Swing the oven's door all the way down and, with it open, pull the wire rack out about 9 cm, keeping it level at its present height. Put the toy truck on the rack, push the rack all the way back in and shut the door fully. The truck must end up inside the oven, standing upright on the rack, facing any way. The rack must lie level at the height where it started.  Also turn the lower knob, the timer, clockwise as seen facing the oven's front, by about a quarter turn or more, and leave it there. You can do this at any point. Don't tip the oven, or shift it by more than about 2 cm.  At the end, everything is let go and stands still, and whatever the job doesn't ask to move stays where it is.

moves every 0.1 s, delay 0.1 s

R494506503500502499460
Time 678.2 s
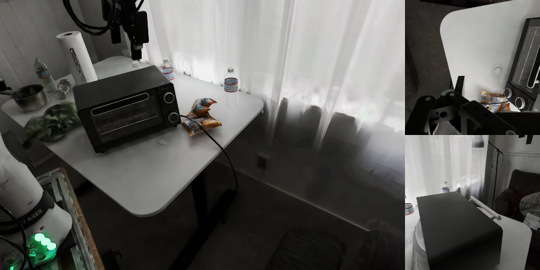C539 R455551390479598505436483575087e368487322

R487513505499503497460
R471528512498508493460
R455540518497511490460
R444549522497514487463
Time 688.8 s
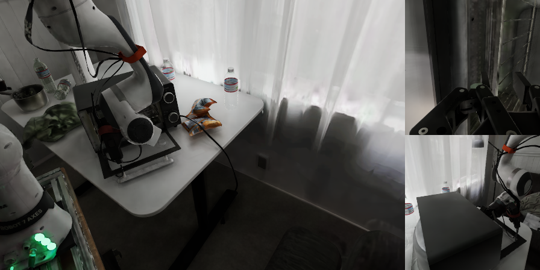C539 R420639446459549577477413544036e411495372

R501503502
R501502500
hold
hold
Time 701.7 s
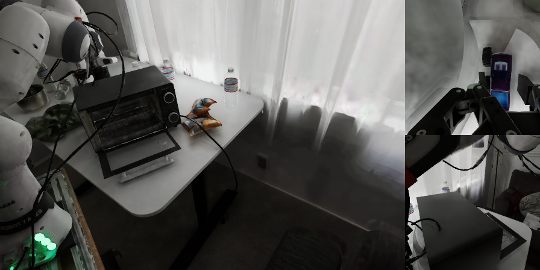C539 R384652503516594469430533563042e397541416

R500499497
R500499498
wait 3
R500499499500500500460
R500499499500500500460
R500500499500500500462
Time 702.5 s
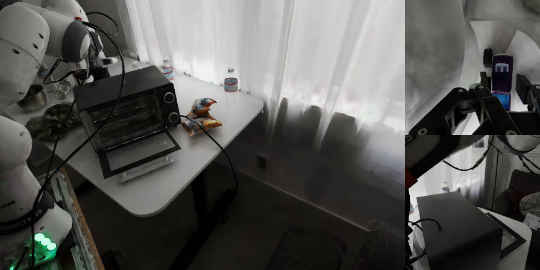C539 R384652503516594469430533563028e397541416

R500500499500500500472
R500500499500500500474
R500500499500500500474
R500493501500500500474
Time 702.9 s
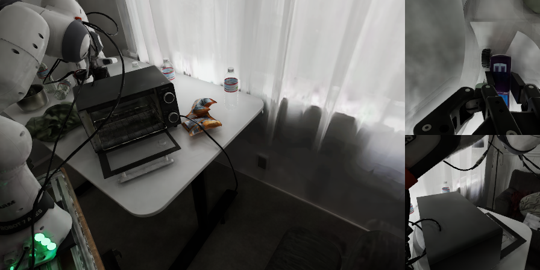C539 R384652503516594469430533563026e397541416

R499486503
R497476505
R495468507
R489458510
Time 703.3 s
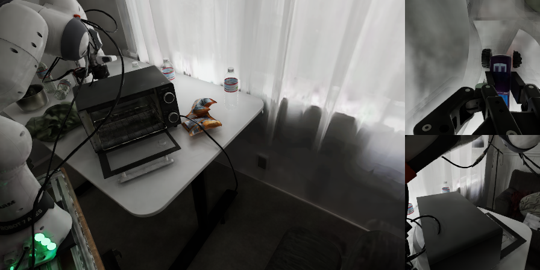C539 R385648503518594469430534563026e397539415

R485452512
R484458512
R486467511
R490482508499499503490
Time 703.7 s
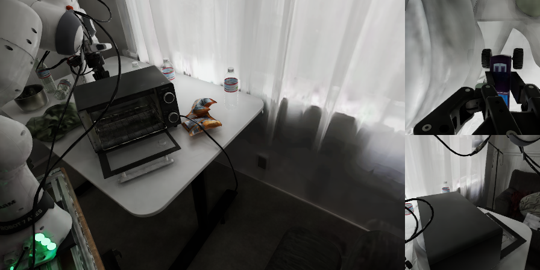C539 R382633506519594470431534564026e395535414

R493494506499499503490
R495500504499499503490
R495502504499499503490
R495502504499499503490
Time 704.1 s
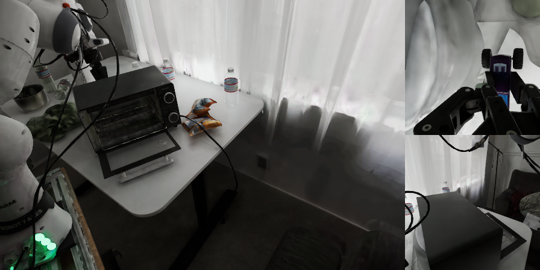C539 R381631506519593470431534564026e393535414

R495502504499499503490
R496503504499499503490
R497503504
R498503503
R498503502
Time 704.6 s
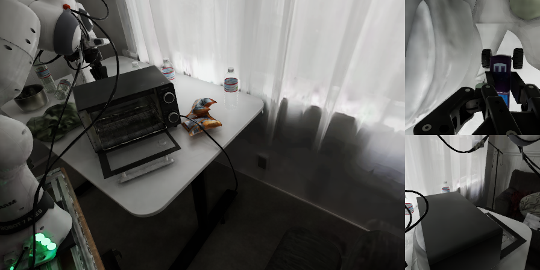C539 R381631507517594469430534563026e393536415

R499501501
hold
hold
hold
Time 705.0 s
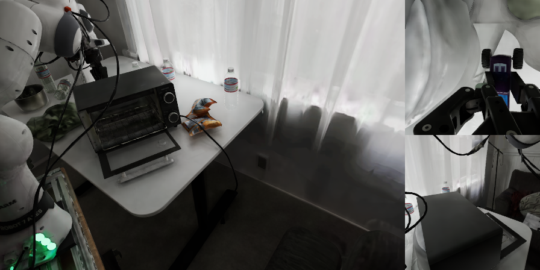C539 R380632508517594469430533563026e393537415

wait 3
R499489500501501501490
R499479500502502501490
R497453500505505502490
R497431499507507502490
R498415496508510502490
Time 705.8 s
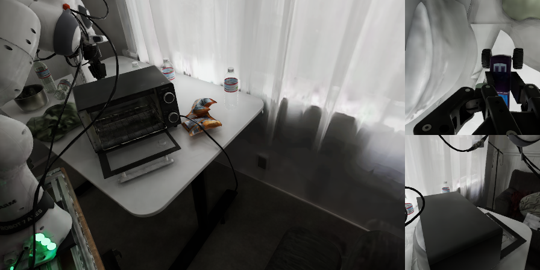C539 R379626509514595471430530565026e393534414

R498409491508511502490
R502420479508514501490
R506433470508517500490
R513453453508522499490
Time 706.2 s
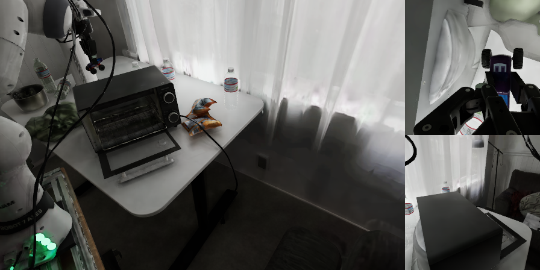C539 R377597509506598479437519575026e396519405

R519469442508526499490
R525486429508529498490
R531497419508531497490e487426403
R535505408508534495490e471431395
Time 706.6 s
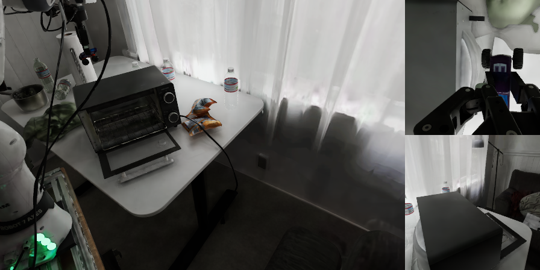C539 R379587498498599485453513588026e398504391

R539508401508536494490
R543508396507538493490
R546508394507539493490
R548507395507540493490
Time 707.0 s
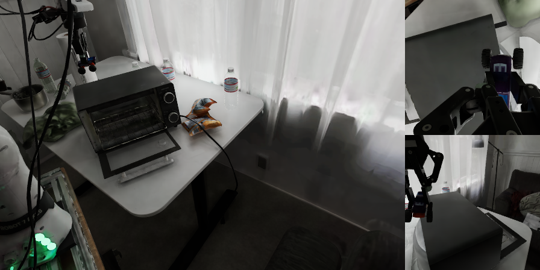C539 R386588471493599490487509599026e389488363

R547507397507540494490
R546506398507540494490
R545506400507540494490
R544506403507540494490
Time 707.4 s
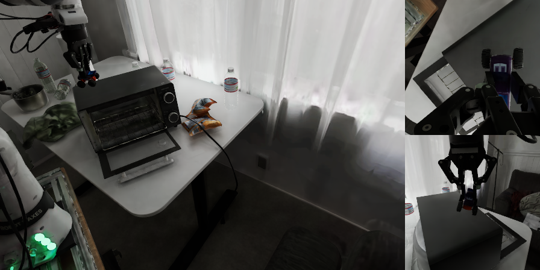C539 R395589447492599493518508598026e376484341

R542506405507539494490
R538514417505537496490
R534521427504534498490
R526539453501529503490
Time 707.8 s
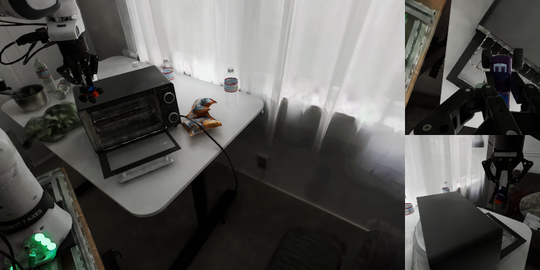C539 R406591420493600499554505584026e361489321

R520555476499524507490
R516567500497519510490
R514575515495516513490
R512570522493512514490
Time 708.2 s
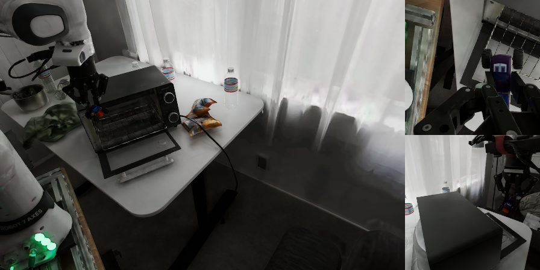C539 R409606415485599500567510574026e364489324

R512563526492510514490
R512550528492508514490
R512541530493506513490
R511535525495505509490
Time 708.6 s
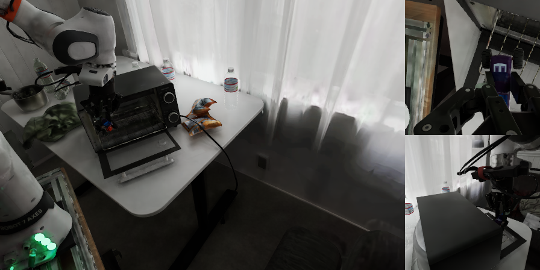C539 R410621421471595494568525569026e381484344

R511531520496504506490
R509527512497503503490
R509523507498503500490
R509516502499502498490
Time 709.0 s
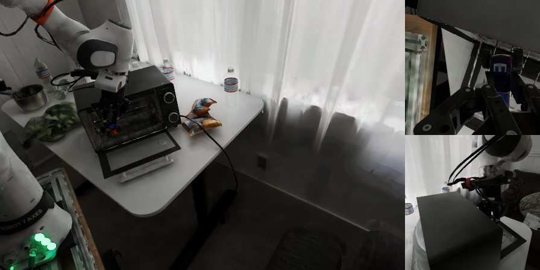C539 R410628427463593492567532567026e392485355

R510511499499502497490
R510507497499502497490
R510505497499502497490
R510504496499502497490
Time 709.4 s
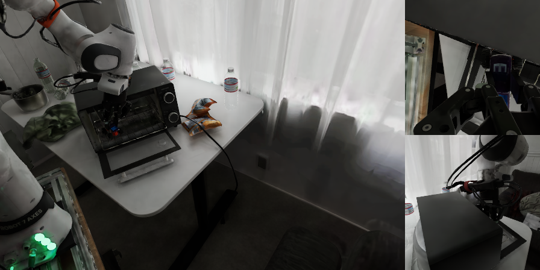C539 R410629428463593492567533567026e395486357

R510504496499502497490
R508504496499502497490
R505504496
R502503497
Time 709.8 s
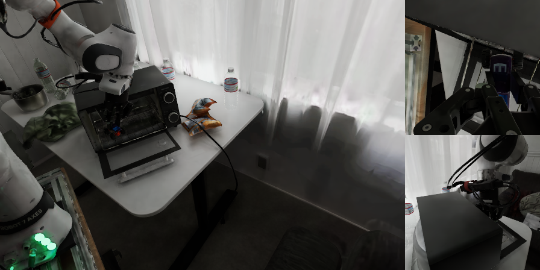C539 R412630428465593492568531566026e395486357

R500502497
R499501498
hold
hold
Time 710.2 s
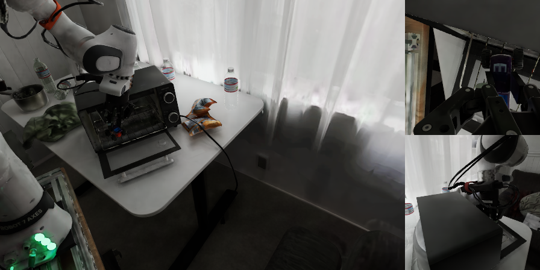C539 R412631427465593492569531565026e395486357

hold
R499499499500500500517
R500499499500500500517
R502489499500500500524
R505479500500500500517
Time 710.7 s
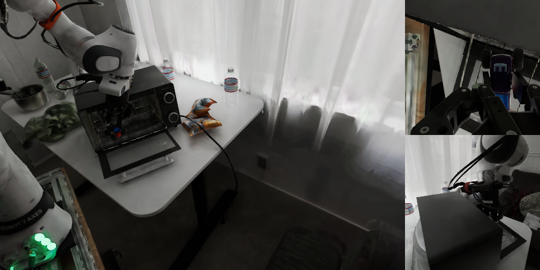C539 R412631427465593492569531565041e395486357

R511470499503496498508
R515463496506491498500
R520469489514480495500
R524478482520471492500
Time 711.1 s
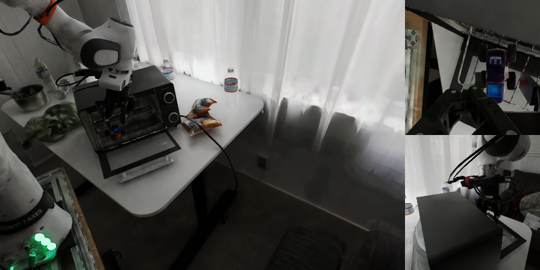C539 R416624428469595495565525571050e390485352

R525488476524467491500
R523494474526466490500
R521496476526467491500
R518496479525467491500
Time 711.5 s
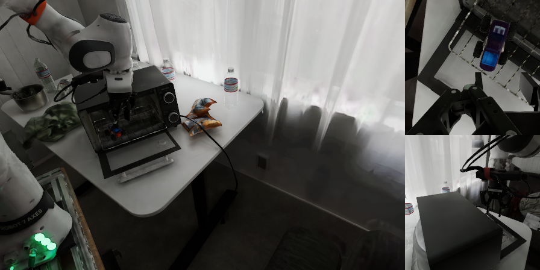C539 R425623421479597508539501592050e384484344

R515497484524469491500
R514499487523470492500
R511503490522472493500
R510506493521474494500
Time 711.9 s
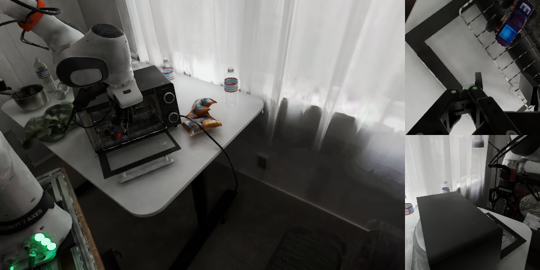C539 R431624415483596524510478597050e382483338

R508511496519476494460
R508516499517478495460
R507523502515480495460
R507529504513481496464
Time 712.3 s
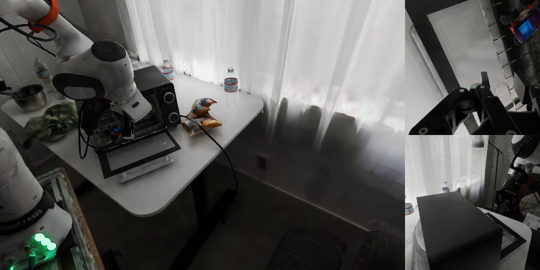C539 R433627414482592535489462592031e386483336

R508534505512482496473
R510536508511482496483
R511539512511483496493
R510541516510483497500
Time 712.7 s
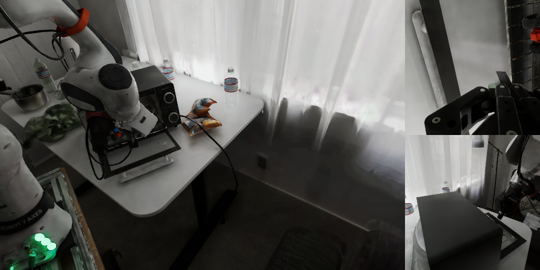C539 R433635413479588543472453584000e394484344

R507536519508488498500
R505530521505493498500
R505520518503496499500
R505511515503497499500
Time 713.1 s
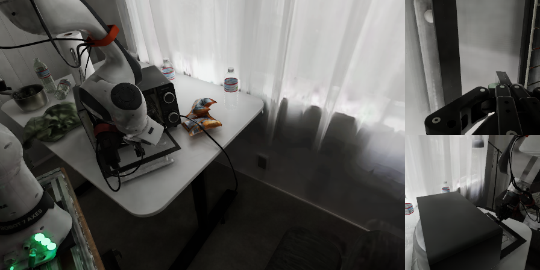C539 R433645415476586545463449577000e402487357

R505504513503498499500
R505501511503499499500
R505500510503499499500
R504500510503499499500
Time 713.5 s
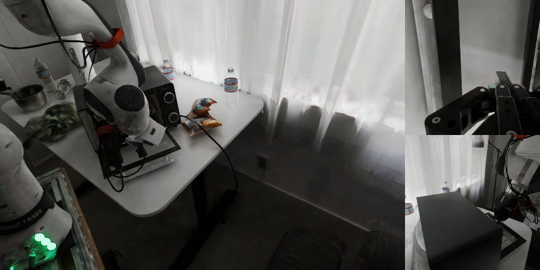C539 R434646416475586545462449577000e404488361

R504500508
R503501504
R502501501
hold
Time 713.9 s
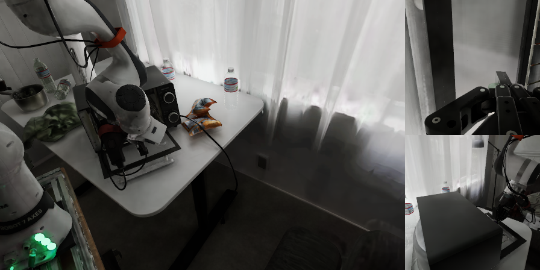C539 R434646419476585546460447575000e404489362

hold
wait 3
R497499505
R495499509
R493499514
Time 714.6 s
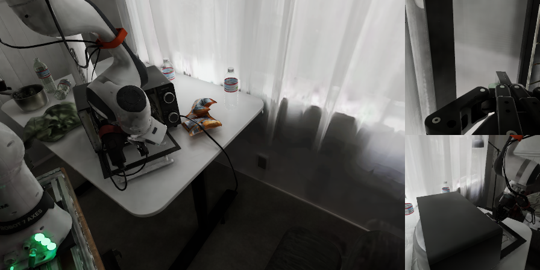C539 R434646419475585547461447575000e404489362

R491500516
R488500521501500501500
R486500525502501502500
R484499528504501503500
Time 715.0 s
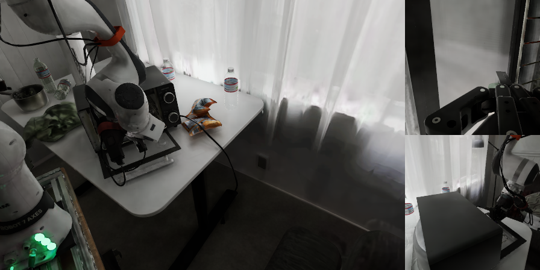C539 R431645425475584549461445574000e403489364

R483498531505500504500
R483498532506499504500
R483498532506499503500
R483499532506500503500
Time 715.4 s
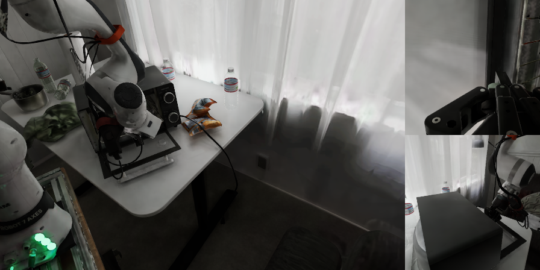C539 R427644434472579554464439570000e403490366

R483499533505500503500
R485500528504499503500
R487500524504499503500
R491501515
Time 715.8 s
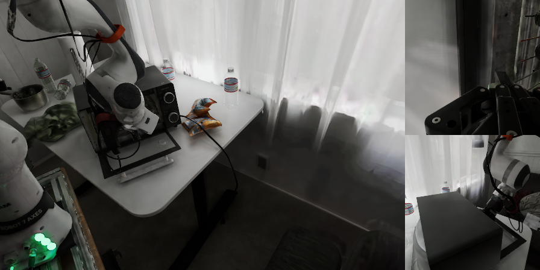C539 R423643443470575559466434567000e403491369

R494502508
R496502503
R496501502
R496501502
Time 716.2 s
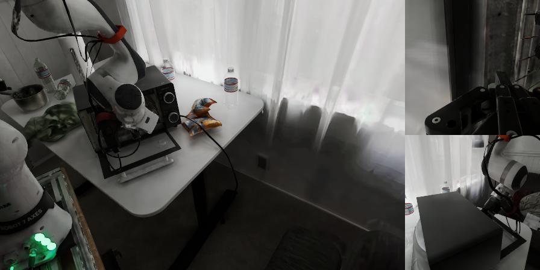C539 R422644444469574560466433566000e403492371

R496500502
R497500502
R497500502
R498499502
R499499502
hold
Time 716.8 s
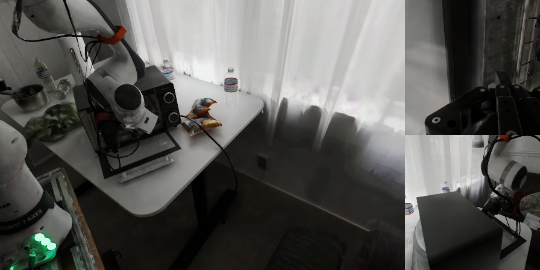C539 R421644444468574559466433566000e404492371

R502499501
R502499501
R507494493
R512489486
R526480469504500502500
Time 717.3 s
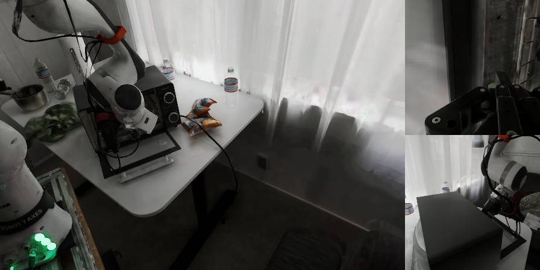C539 R422644444469574560466433566000e404492369

R538471453506500503500
R554471442510501507540
R562474437513502509540
R565479439516501511540
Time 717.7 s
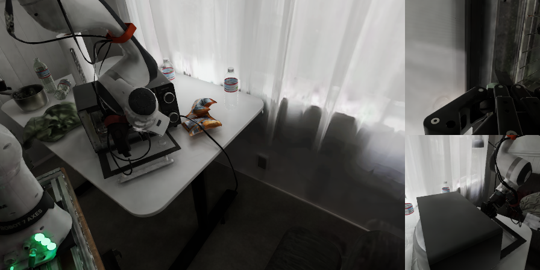C539 R437637434466567566469426560012e409491363

R565485442517500510540
R565492447516498510540
R563499451514497510534
R553512461511496509524
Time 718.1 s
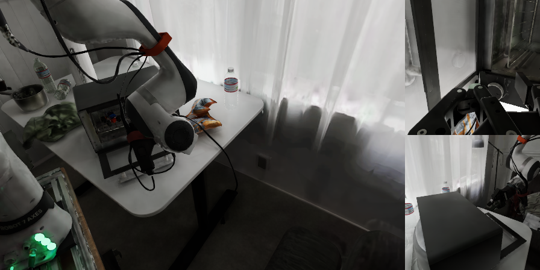C539 R456630420464552578476414546044e418493358

R543523470508496508516
R524538484504495506506
R510548495501495505500
R500544501500495504500
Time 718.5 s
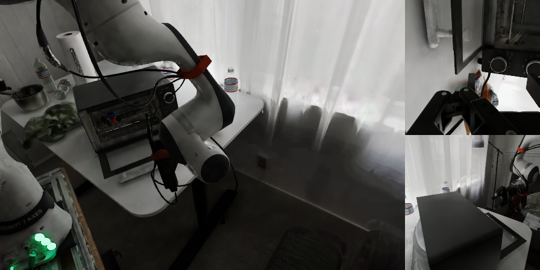C539 R471633412462542583480409537065e433502360

R497536504500496503500
R498522502500497502500
R500511498
R500503495
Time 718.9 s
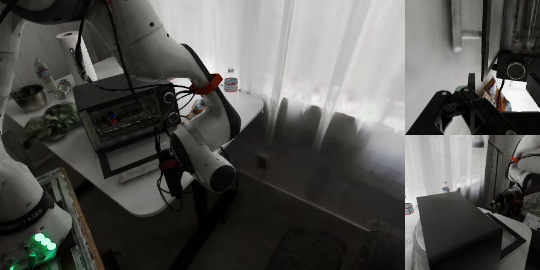C539 R470644415458541581481409536064e440510365

R499500494
R498500493
R497500493
R497501494
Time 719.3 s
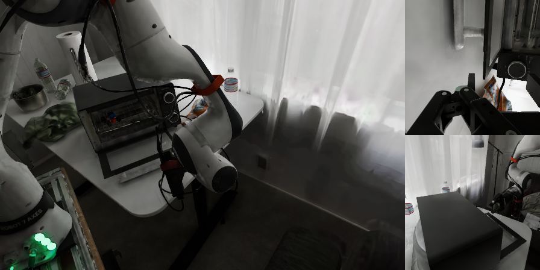C539 R471644415458541581481409536064e441511365

R496501495
R496501496
R496501497
R497500498
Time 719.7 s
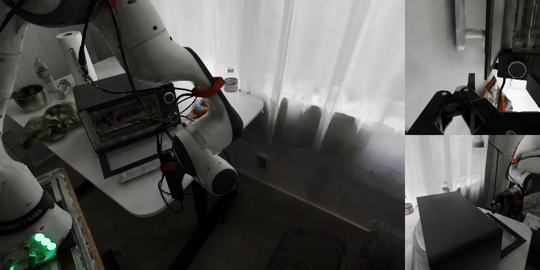C539 R471644414458540581482408536064e441512365

R498500499
hold
hold
hold
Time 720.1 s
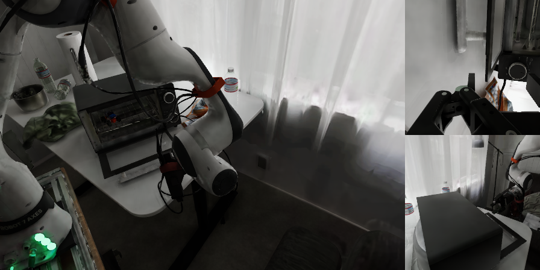C539 R470644413457540581482409536064e441512365

hold
hold
hold
hold
hold
